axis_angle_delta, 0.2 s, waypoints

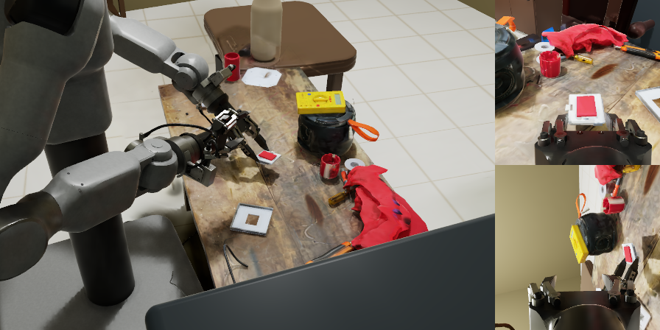R 366 -46 206, 86 47 -20, -24 2 -97, 73. L 447 22 49, 40 -71 -58, -82 -56 12, 54. Camera -45 -995 908, 32 72 -62, 92 -40 0

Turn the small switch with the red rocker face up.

right position: 0.0 0.0 0.0; rotation: 0.72 0.64 -0.29 0.5; gripper: 7.4
left position: 0.1 -0.3 -1.8; rotation: 0.90 -0.07 -0.42 8.1; gripper: 1.4
